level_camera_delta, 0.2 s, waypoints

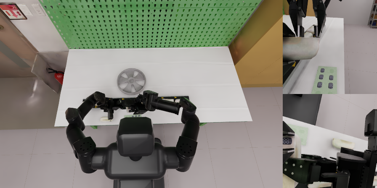R -83 1256 410, -49 87 -10, -22 -1 98, 20. L -108 1284 448, 87 49 3, -48 87 -10, 38. Camera 1427, 1 92 40, 100 -1 0

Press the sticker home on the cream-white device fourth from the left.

R510480502500500500499 L498501501500500501462
